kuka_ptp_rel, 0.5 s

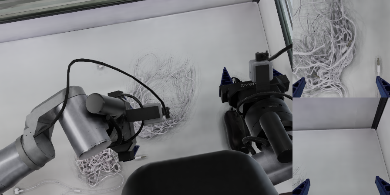R joints 22 -23 12 -143 2 57 -67, 339 -244 139, 81 0 -58, 0 -100 0, 83. L joints -36 38 -46 -121 52 85 110, 254 28 81, 0 -37 -93, -100 0 1, 89. Camera 141 18 1122, 17 -3 -99, -18 -98 0

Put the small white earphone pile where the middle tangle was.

R: GRIP(83.6)
L: PTP_REL {A1 21.68, A2 20.74, A3 10.42, A4 -14.75, A5 0.25, A6 -10.95, A7 -1.83}
L: GRIP(101.5)
